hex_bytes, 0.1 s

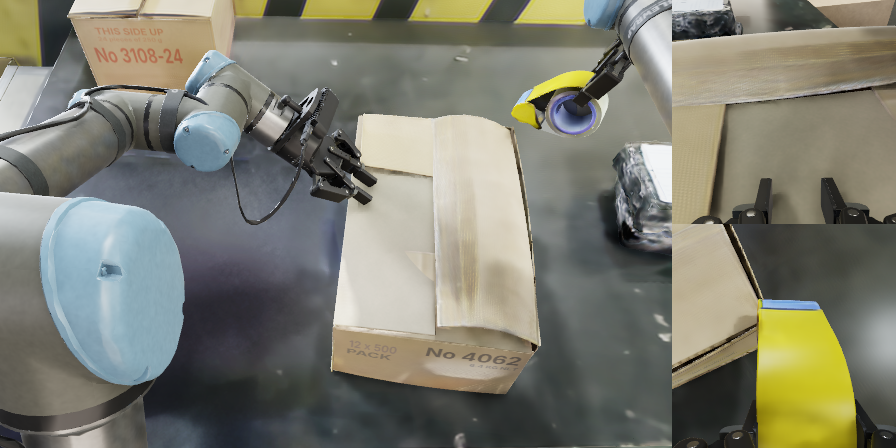R 441 576 719, -23 96 17, 53 -2 85, 56. L 71 675 574, 80 57 -20, -24 0 -97, 36. Camera 855, 3 80 60, 100 -3 0

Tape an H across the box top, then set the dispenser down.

8737D28347DE7C68B4D15800800800800800800966
